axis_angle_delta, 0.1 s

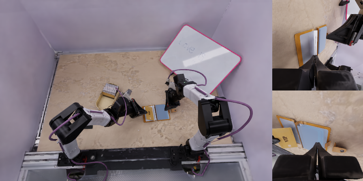R 264 -208 30, 8 38 -92, 6 -92 -38, 0. L 240 -77 48, 38 -78 -50, 5 -52 85, 0. Camera -86 -27 938, 47 0 -88, -4 -100 -2

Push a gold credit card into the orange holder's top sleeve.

right position: -0.2 0.0 -0.2; rotation: -0.16 0.39 0.91 0.9
left position: 0.8 -1.9 0.9; rotation: -0.85 -0.50 0.15 3.4; gripper: 0.0
